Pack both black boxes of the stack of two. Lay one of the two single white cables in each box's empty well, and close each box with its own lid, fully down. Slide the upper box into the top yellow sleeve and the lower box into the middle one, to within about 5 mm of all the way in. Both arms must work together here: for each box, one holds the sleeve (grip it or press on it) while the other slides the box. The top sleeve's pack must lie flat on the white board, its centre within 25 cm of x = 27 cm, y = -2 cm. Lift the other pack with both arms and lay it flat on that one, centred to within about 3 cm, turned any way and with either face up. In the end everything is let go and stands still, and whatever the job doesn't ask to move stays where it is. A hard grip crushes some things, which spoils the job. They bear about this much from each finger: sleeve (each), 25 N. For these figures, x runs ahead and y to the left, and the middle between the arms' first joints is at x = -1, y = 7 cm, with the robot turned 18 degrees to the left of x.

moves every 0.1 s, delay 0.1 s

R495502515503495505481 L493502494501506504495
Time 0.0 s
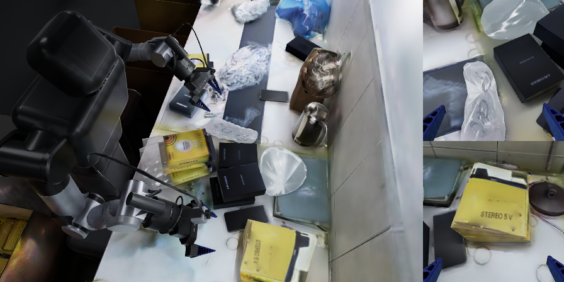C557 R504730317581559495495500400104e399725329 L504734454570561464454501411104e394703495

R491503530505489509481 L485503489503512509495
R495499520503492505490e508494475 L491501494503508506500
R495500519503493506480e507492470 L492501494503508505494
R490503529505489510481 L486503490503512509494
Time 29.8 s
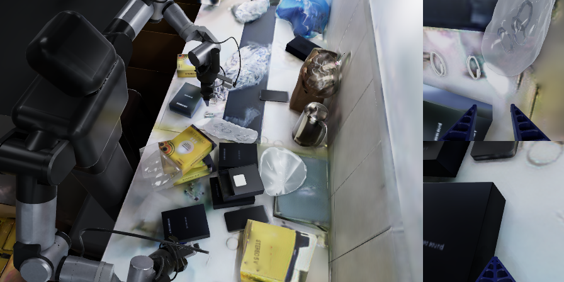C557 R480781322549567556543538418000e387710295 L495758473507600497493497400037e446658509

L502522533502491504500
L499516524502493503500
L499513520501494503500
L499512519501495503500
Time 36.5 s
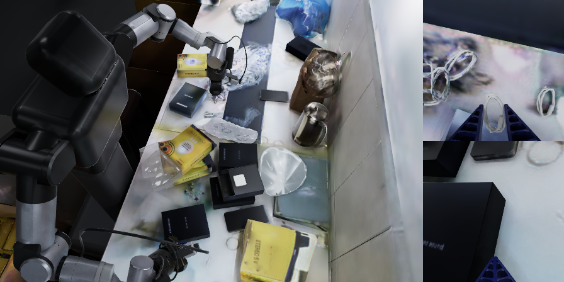C557 R480781322549567556543538418000e387710295 L502778499500600500504500400024e449675505

L510483469496509497500
L513487465496510496500
L513490462496511495500
L510493475497507497500
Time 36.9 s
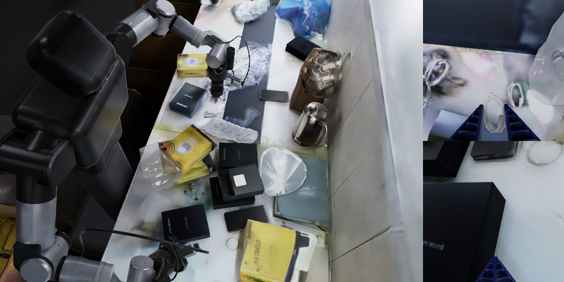C557 R480781322549567556543538418000e387710295 L506772486505600496490496401024e449672505

L509494474497507497500
L511492469497509496500
L513490461495511495500
L509493475497507497500
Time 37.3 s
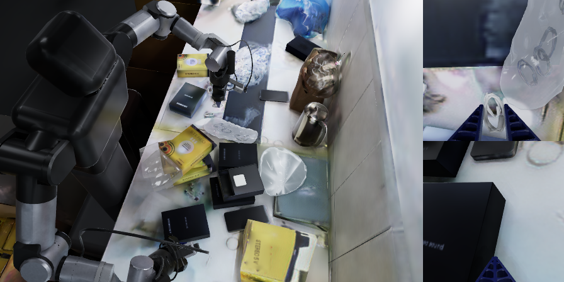C557 R480781322549567556543538418000e387710295 L509769476509599491478493403024e451673504

L509493475497507497500e503508495
L510492468497510496500e505510494
L512491461496511496500
L508493475497507497500
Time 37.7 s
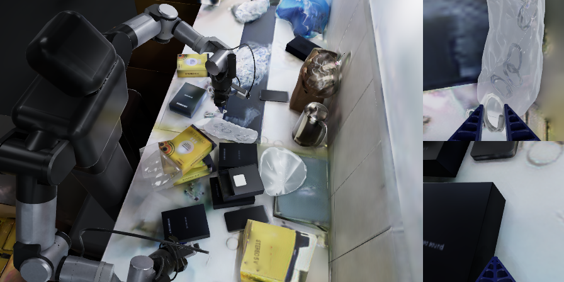C557 R480781322549567556543538418000e387710295 L513767465512598486466491406024e453675502

L507493475497507497500
L508492469497509496500
L510491460496511496500
L505495475497507498500
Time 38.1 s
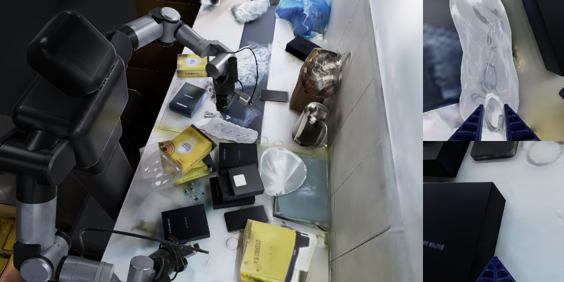C557 R480781322549567556543538418000e387710295 L517764453515597481455489411024e455677500

L504495476497507497500
L504493469497510496500
L505492460496512496500
L503495475498507497500
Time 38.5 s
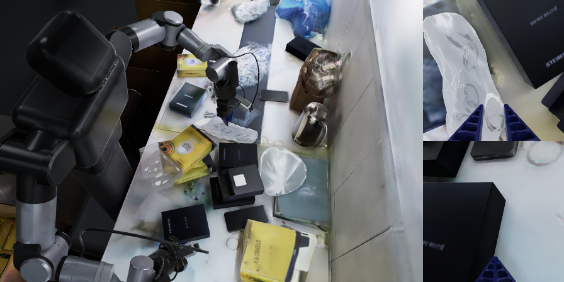C557 R480781322549567556543538418000e387710295 L519762442517595475444488418024e458679497

L502496476498507497500
L502495468497509496500
L503492459495511496500
L501493460496512496500
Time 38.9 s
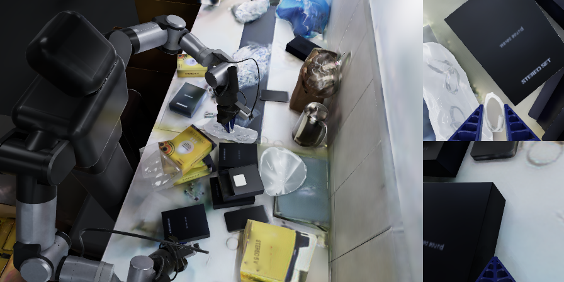C557 R480781322549567556543538418000e387710295 L520760431518594470434489426024e461682493

L500494461496511496500
L499494461496511496500e506513485
L498494461496512495500e506513485
L497493460496511495500
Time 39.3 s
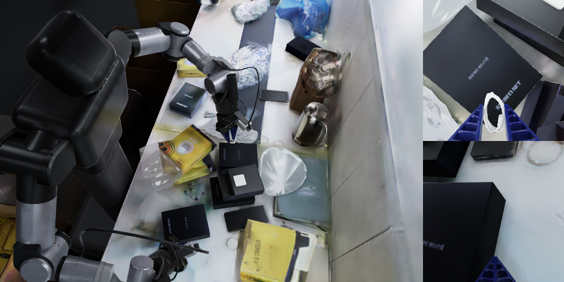C557 R480781322549567556543538418000e387710295 L520758416518591462422490438024e464686487

L497494460496511495500
L497496474497507498500
L496497476497507498500
L496496469497509496500
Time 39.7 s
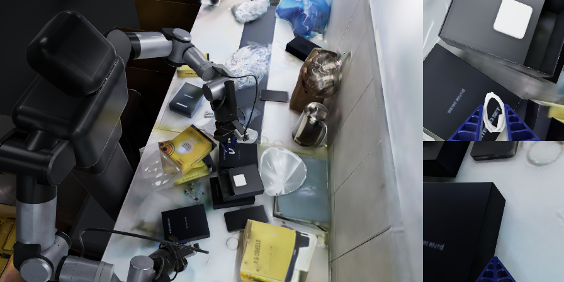C557 R480781322549567556543538418000e387710295 L519757405518588457415491448024e466688482

L494495460496511496500
L496496475498507497500
L496497476498507497500
L495497468497510497500
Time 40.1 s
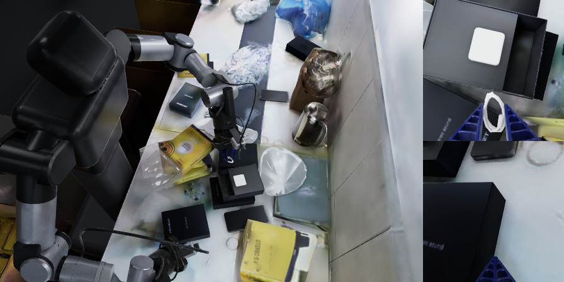C557 R480781322549567556543538418000e387710295 L518756394517586452409494459024e468690477

L494495463496510497500
L497496477497506498500
L497497481498506498500
L497498480498506498500e501507488
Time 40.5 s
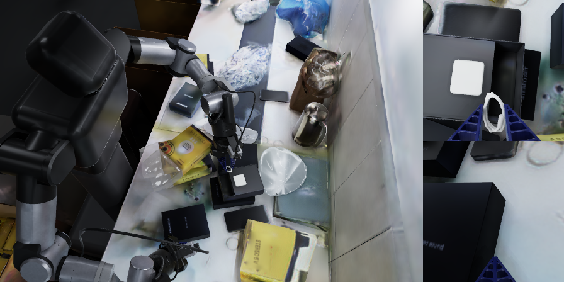C557 R480781322549567556543538418000e387710295 L516755383514584447405497469024e470692472

L496497479498505498500e501507488
L498497485498503498500
L498497488499503498500
L498497489499503499500
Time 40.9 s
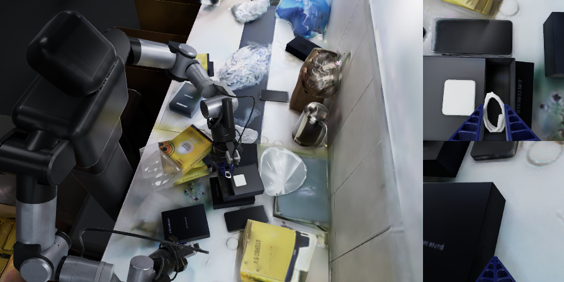C557 R480781322549567556543538418000e387710295 L515754377513582444403499475024e470694468

L498498491499503499500
L498499492
L498499492499502500500
L499498492499502499500
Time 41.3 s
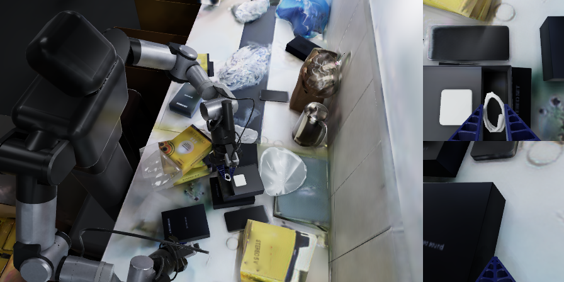C557 R480781322549567556543538418000e387710295 L515754375513582444403499477024e471694467

L498498492499502499500
L498498493
L499498495
L499498497
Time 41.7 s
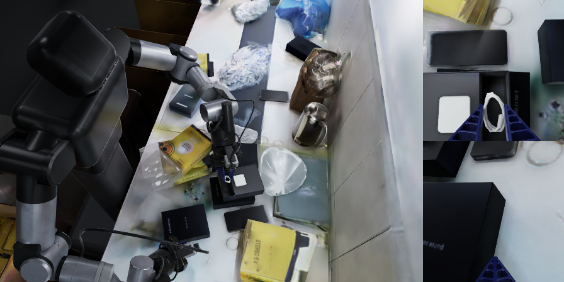C557 R480781322549567556543538418000e387710295 L515754373512581443402500479024e471694466

L499498497
L499499498
L499499498
L499499498
L499499498
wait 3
L500511500
L500519500
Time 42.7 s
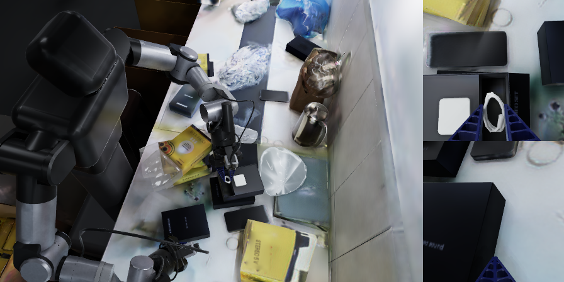C557 R480781322549567556543538418000e387710295 L515754371512580442402500480024e471695465

L499523502
L500519502500499501500
L500515502
L501513502
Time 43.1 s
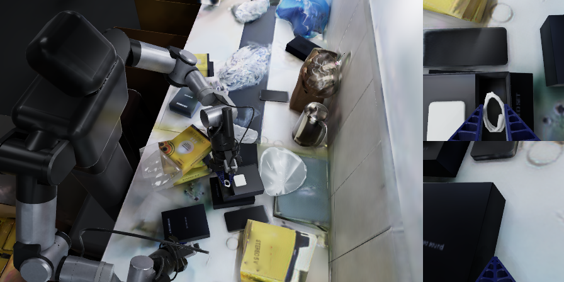C557 R480781322549567556543538418000e387710295 L515762372512580442402500479024e469697464

L500510501
L500507502
L500506502
L501507502
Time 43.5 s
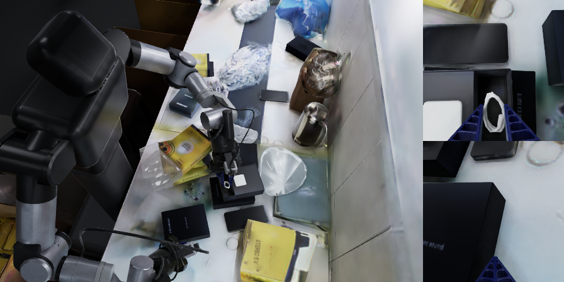C557 R480781322549567556543538418000e387710295 L515764371512580442402499479024e469698463

L500508502
L500507502
L500507502
L500506502
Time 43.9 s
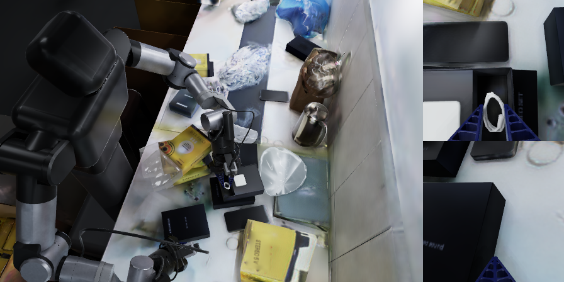C557 R480781322549567556543538418000e387710295 L515766371512580442402499479024e468699463

L500504502
L500502501
L500502502
L500502502
L500502501
hold
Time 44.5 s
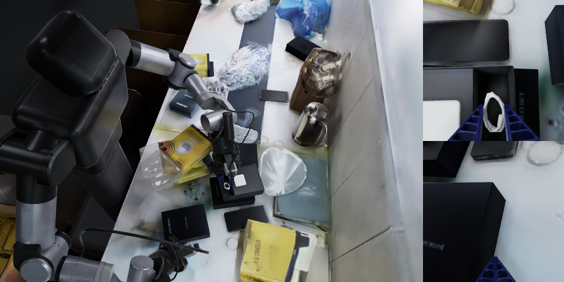C557 R480781322549567556543538418000e387710295 L515767372512580442402499479024e468699463

hold
hold
L500500501500500500490
hold
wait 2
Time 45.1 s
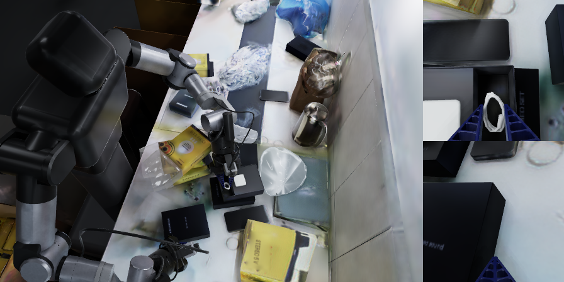C557 R480781322549567556543538418000e387710295 L515767372512580442402499479024e468699463

hold
L500500500500500500514
L500500500500500500506
hold
hold
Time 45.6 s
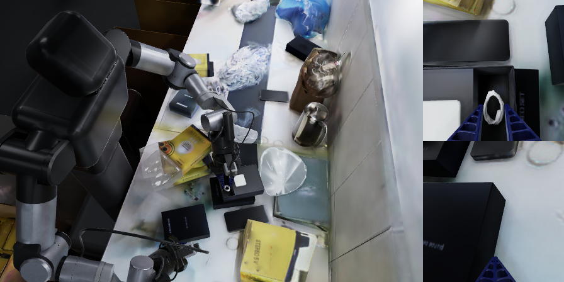C557 R480781322549567556543538418000e387710295 L515767372512580442402500479025e468699463

hold
L500490501
L500478501
L501470498
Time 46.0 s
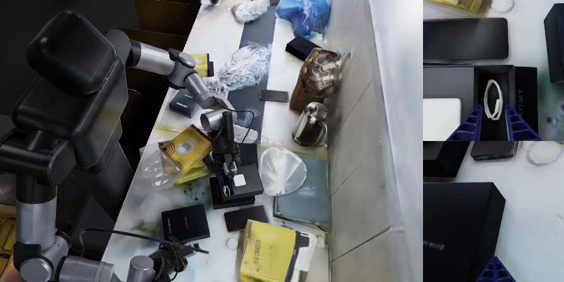C557 R480781322549567556543538418000e387710295 L514765373511581443402499479028e469698464

L503466495
L502478497
L503489497
L501496498
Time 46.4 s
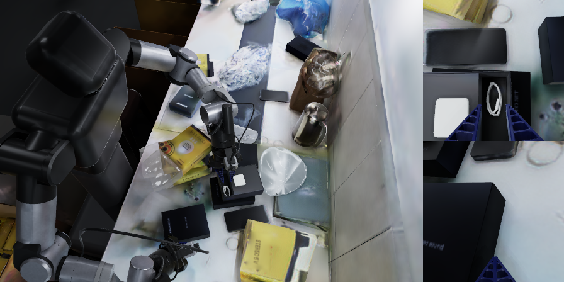C557 R480781322549567556543538418000e387710295 L514757372512581443402499479028e470695465

L501496498
L501496498
L501496498
L502497498
L501498499
hold
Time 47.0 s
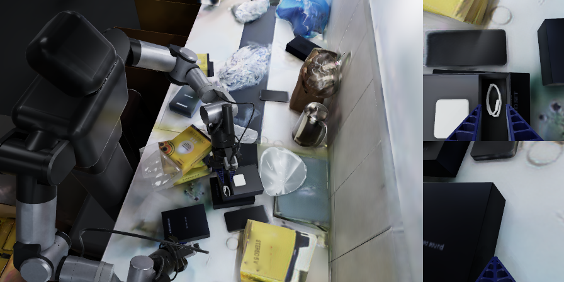C557 R480781322549567556543538418000e387710295 L514756372512581442402499479028e470695465

hold
hold
L487505496503500502513
L474511492506500503513
L469512489506502503507
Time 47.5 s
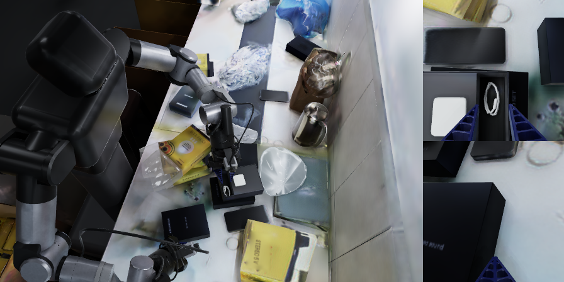C557 R480781322549567556543538418000e387710295 L512757372511582445403498478036e470696464

L469512489506502503514
L468513489507501503513
L468513489506501503507
L469512490506501503513
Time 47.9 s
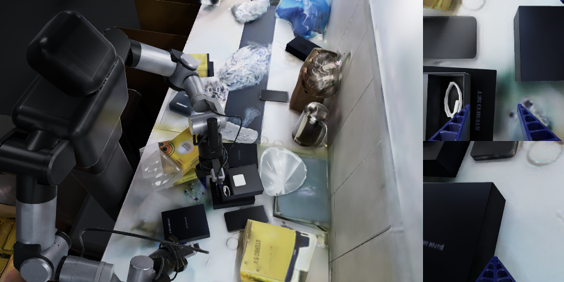C557 R480781322549567556543538418000e387710295 L499762367507587452403495478052e470698459

L468513490507501503513
L469512490506502503508
L470512491506502503514
L470513491506501502513
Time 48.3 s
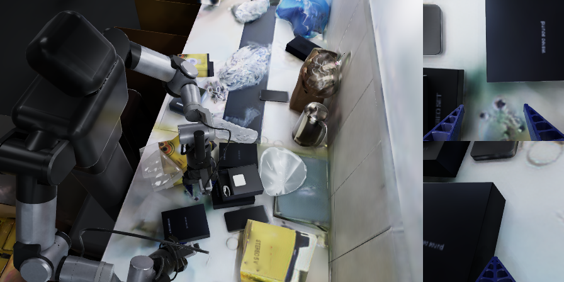C557 R480781322549567556543538418000e387710295 L486768363502592461403492478070e469701451

L472512491505501502507e492510481
L483508495504501502500
L486507496503500502513
L487506497503500501513
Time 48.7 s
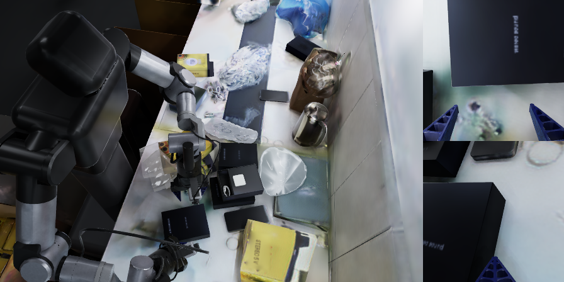C557 R480781322549567556543538418000e387710295 L478771360499594466403491478082e467703445

L485506496503501501508
L488506497503500501500
L491505497
L493504498502501501500
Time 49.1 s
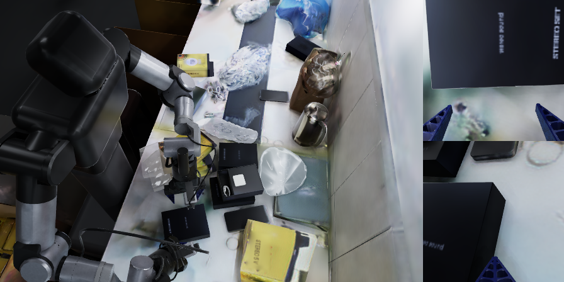C557 R480781322549567556543538418000e387710295 L473773359497595469403490477089e467704442

L494503499
L494503498
L494503498
L494503499502500500500e503496495
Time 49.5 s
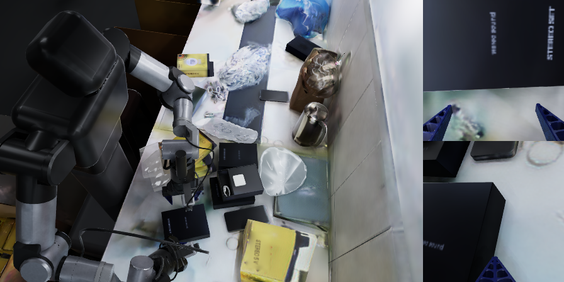C557 R480781322549567556543538418000e387710295 L471774358497595470403490478089e466704441

L494503499e504495495
L496502499
L498502500
hold
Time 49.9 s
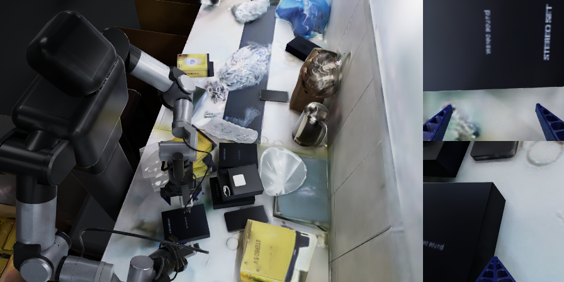C557 R480781322549567556543538418000e387710295 L470774358497596472403490477089e467703439

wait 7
R498501502 L500507499
R497501504 L500512498
R497502504 L500514499
R497502504 L501512500
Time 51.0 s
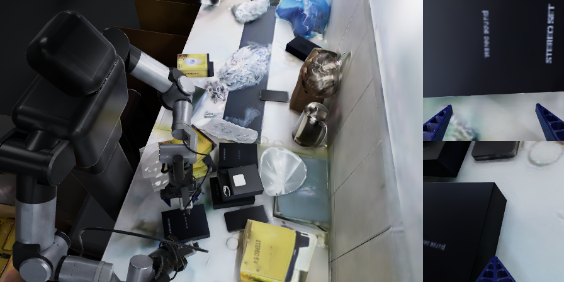C557 R480781323549567556543537418000e387710295 L470778357497596472403490478089e466704438

R498502504 L501509498
R498502504 L501506497
R498501504 L501504497e504495495
R498501504 L502504497501501500500e505494495
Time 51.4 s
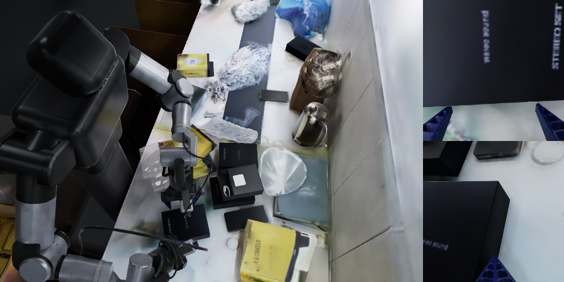C557 R479781324549567556543537418000e386710296 L469781356496596472403489478089e465704437

R498501503 L503502499
R498501503 L501501498
R498501503 L501500496
R498501504 L501500496
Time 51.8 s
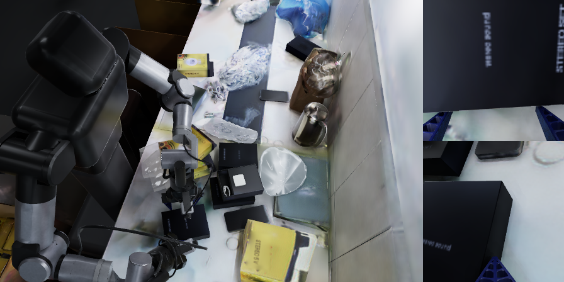C557 R479781325549567555543537418000e386710296 L470782355496596473403490478089e466703435

R498501504 L501499496
R498501504 L500498497
R498501504 L500498497
R498501504 L500498497
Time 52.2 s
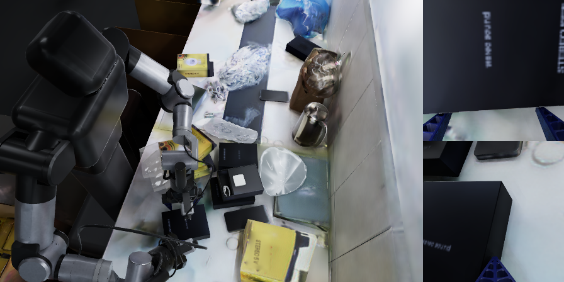C557 R479781325549567555543536417000e386710296 L470782355496596474403490478089e466703435

R498501504 L500498497
R498501504 L500498497
R498501504 L500498497
R498501504 L501499497
R498501504 L500499497
R498501504 L500498497
R498501504 L500498497e503496501
R498501504 L500499497
R498501504 L501499497
R498501504 L501499497
R498501504 L501498497
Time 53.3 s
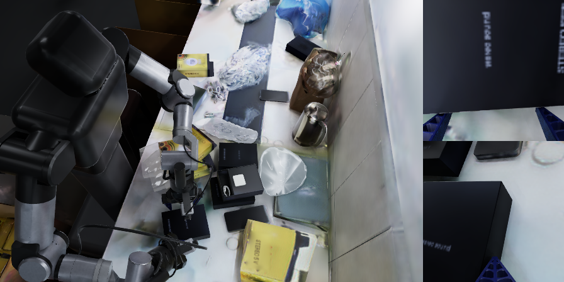C557 R479781325549567555543536417000e385710296 L470782355496596474403490478089e467702435

R499494504 L501491498
R500487505 L502484499
R507479509 L510476503
R514475513502499499500 L516471507500500500500
R518472515 L520469508
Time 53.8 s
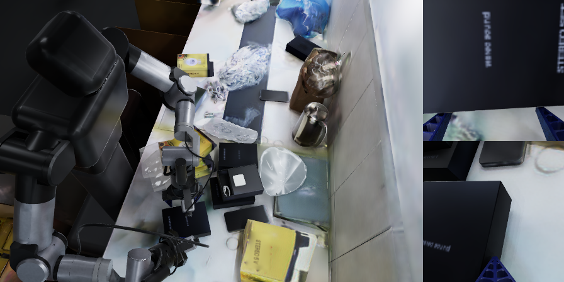C557 R481776326549567555542537417000e386709294 L472776357495597474403490479089e469699437

R517473515 L520470508
R518473516501499499500 L521470509
R517473516 L520471509500500499500
R517473516502499499500 L520470509
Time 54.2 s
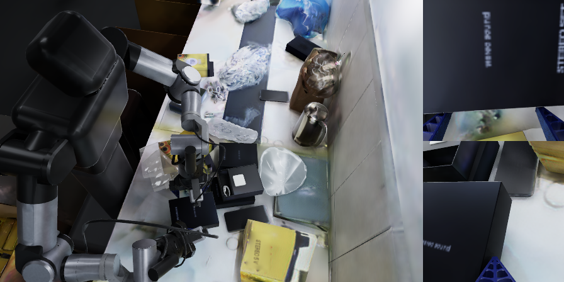C557 R489765331550566556542538418000e391708293 L480765362495597476403490479089e474694441

R517473516 L520470509500500499500
R518474517 L521471510
R519475517501499499500 L522473511500500499500
R522479520e523503507 L525477513
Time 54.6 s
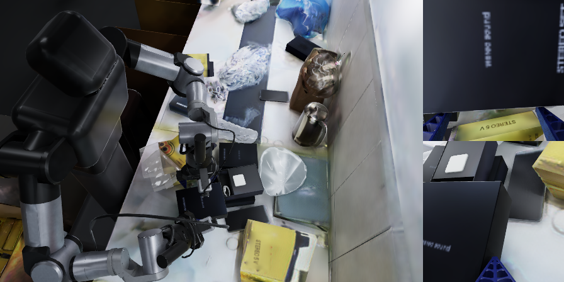C557 R496755337551565557542540418000e398708293 L487754367496597477403491479089e478687444

R524484521502499499500e526505510 L527481514501500499500
R526489523503499499500 L528488516
R527495523503500499500 L529492516500499499500
R527499524 L529496517501499499500
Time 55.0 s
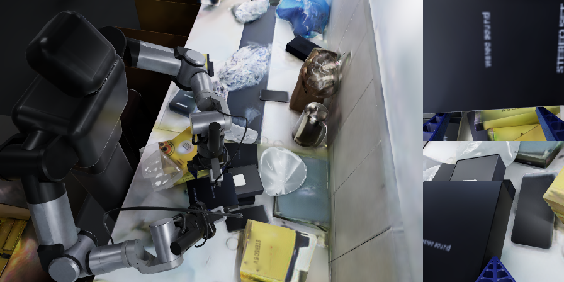C557 R506750344551563558542541419000e408709296 L497748375497598480402493480089e480683447

R527501524503499499500 L530498516
R527502524503499499500 L530499517501499499500
R527502524 L530500517
R525501522502500499500 L528499515500499499500
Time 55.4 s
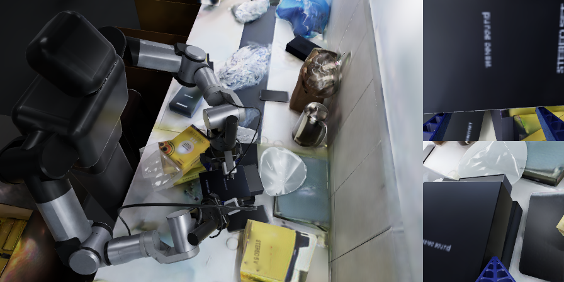C557 R517751352552561560542542420000e418709302 L509748383498598482402494480089e481680449

R521501519 L523499512
R517502515 L519498509500500499500
R509500511 L512498504
R508500510501499500500 L509498502
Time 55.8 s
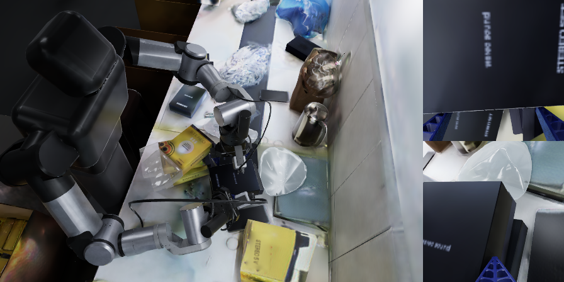C557 R525751357553559560542543420000e426709307 L517749388499599484402496480089e481678449

R508500510 L510499503
R508499510 L510499503
R507499509502499499500 L508498502
R505499508 L507498501
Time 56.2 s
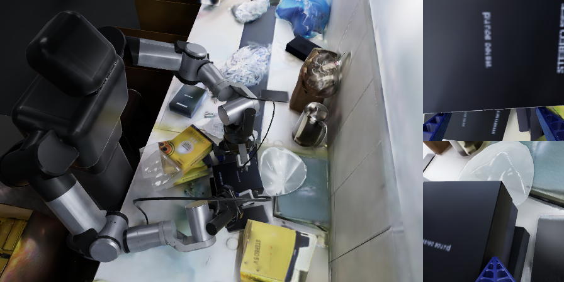C557 R529752360553559561542544421000e429708309 L520749391499599485402496480089e481678449

R504499507 L506498500
R505498507 L506498500
R504499507 L506498500500499500500
R504499507 L506497500
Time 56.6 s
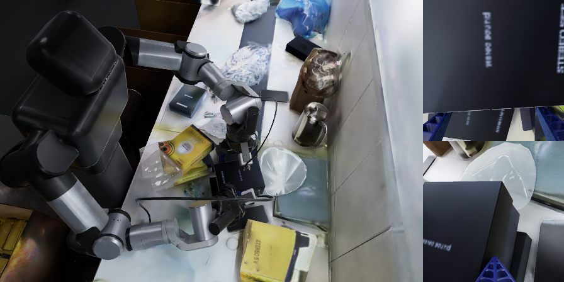C557 R531752361553558561543544421000e430707310 L523749392499599485402496480089e482677449

R503499507 L503498499
R501499506 L501499499
R499499505 L501499498
R499499505 L501499498
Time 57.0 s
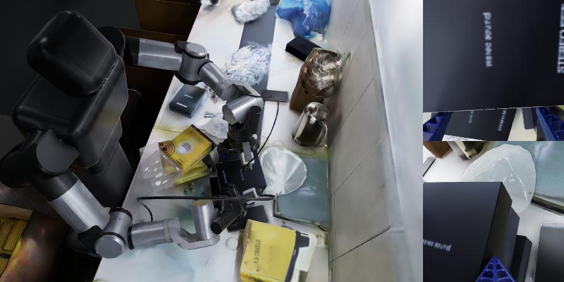C557 R532752362553558561543544421000e431707311 L523749392499599485402496480089e482677448

R499499505 L501499498
R499499505 L500499498
R499499505 L500499497
R499499505 L500499497
R499499505 L500499498
R499499505 L500499498
R499499505 L500499498
R499499505 L500499498
R499499505 L500499498
R499499505 L500499498
R499504506501499499500 L500504498499500499500
R498510506 L500510498499500498500
R497514507502499499500 L499513498499500498500
R498514507502499498500 L500513498500500498500
R500508508 L501507500
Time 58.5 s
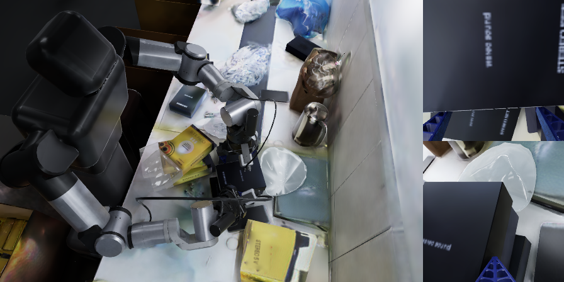C557 R532756362555557562544543421000e431708312 L523753393502599486402499480089e481679449

R501502509 L502502501
R503498510 L504499502
R503498511 L505499502
R502500509498499501500 L503503501496499501500
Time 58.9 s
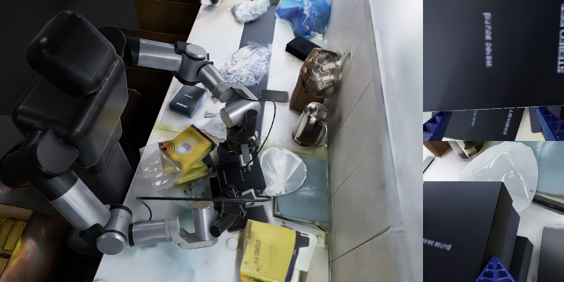C557 R533758364555556562544544422000e431709314 L524754395502599487402500480089e481680450

R501501508496499503500 L502506500493499502500
R500501508495499503500 L501507500492499503500
R500501507495499502500 L501507499493499504500
R500501507495498502500 L500508499493499504500
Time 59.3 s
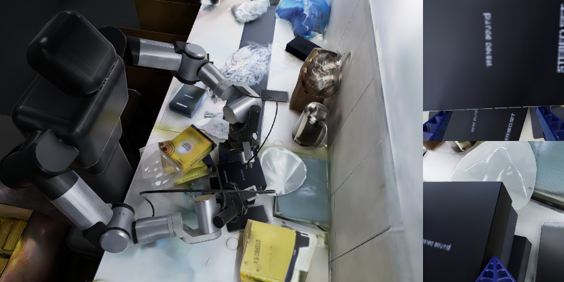C557 R533759365553562557542539418000e434707315 L525757396499598479402494480089e480681453

R500501507495498503500 L500508499493499503500
R499504507497499502500 L500509499495499502500
R499507506 L500509498
R499511504 L500510496
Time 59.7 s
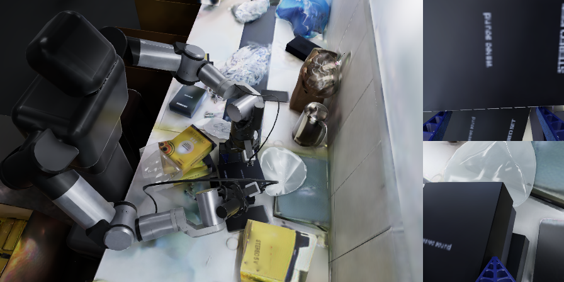C557 R533761366551567554542536417000e436706316 L525761397496596474403491480089e479683454

R498513503 L499510495
R498507504 L499506496
R498506505 L499506497
R498506505 L500507497
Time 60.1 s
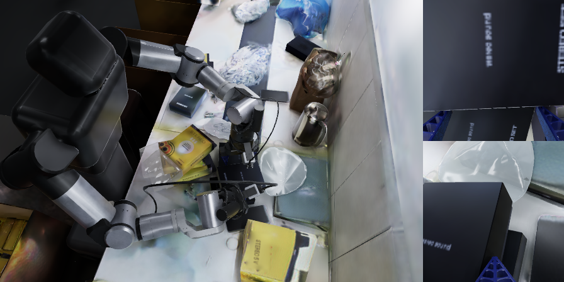C557 R533765365551567554542536417000e436706317 L525764396496596473403491480089e479685453

R498507505e501498498 L499507497
R498504505e501497497 L499503496
R498504503 L500503495
R499503504 L500504496
